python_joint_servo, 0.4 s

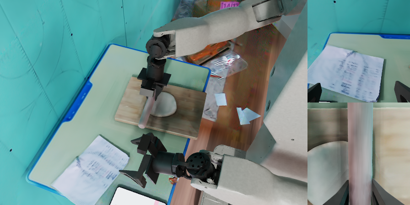R joints -25 -31 48 102 35 -44 81, 478 -29 55, 0 27 -96, 100 6 2, 27. L joints -30 3 2 -126 5 26 0, 448 242 130, 93 0 -36, 2 -100 3, 89. Camera 275 528 868, 19 -54 -82, -94 -34 0
right.servo_j([-0.429, -0.541, 0.846, 1.774, 0.619, -0.761, 1.414])
right.gripper.move(0.027)
left.servo_j([-0.530, 0.044, 0.036, -2.193, 0.084, 0.461, -0.003])
left.gripper.move(0.089)

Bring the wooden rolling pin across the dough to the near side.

right.servo_j([-0.360, -0.591, 0.853, 1.881, 0.626, -0.797, 1.414])
right.gripper.move(0.022)
